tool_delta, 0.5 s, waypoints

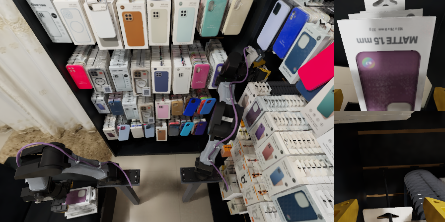R 462 471 615, 99 -11 0, 0 2 -100, 63. L -501 983 162, 0 100 -2, -15 2 99, 92. Camera 1192, 2 80 60, 100 -2 0

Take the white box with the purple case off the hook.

R496496500501500499501 L496500467499498500501
